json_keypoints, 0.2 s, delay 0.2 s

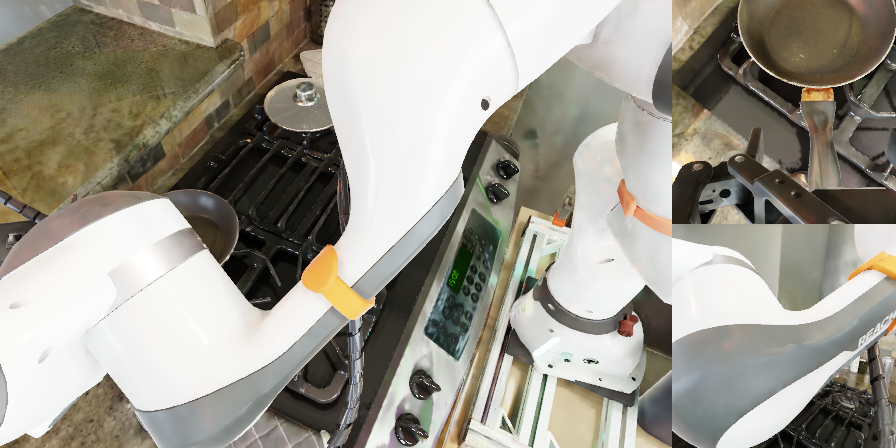R 524 358 188, 38 -45 -81, -80 -60 -5, 88. Camera 189 482 685, 28 -55 -79, -89 -45 0
{"arm": {"points": [478.0, 412.2, 284.5, 567.1, 390.6, 190.1, 480.5, 326.1, 185.0]}}

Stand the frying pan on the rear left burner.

{"arm": {"points": [474.0, 408.6, 284.2, 558.4, 386.1, 185.6, 471.3, 321.3, 185.7]}}
